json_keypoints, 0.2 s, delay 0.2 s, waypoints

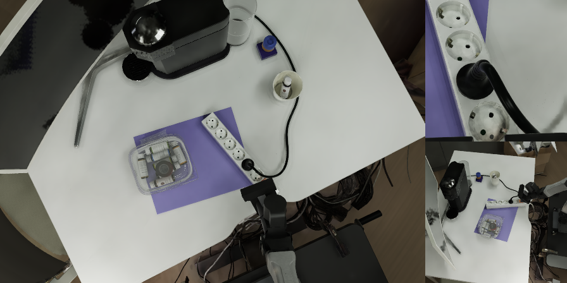R 315 -119 57, 68 -16 -71, -6 -98 17, 0. Camera 442 -9 1303, 5 -3 -100, -42 -91 0
{"arm": {"points": [233.2, -99.8, 143.1, 315.5, -109.2, 55.7, 314.4, -128.9, 59.1]}}

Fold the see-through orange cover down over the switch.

{"arm": {"points": [228.3, -104.7, 172.6, 311.3, -113.3, 85.8, 310.3, -133.0, 89.1]}}
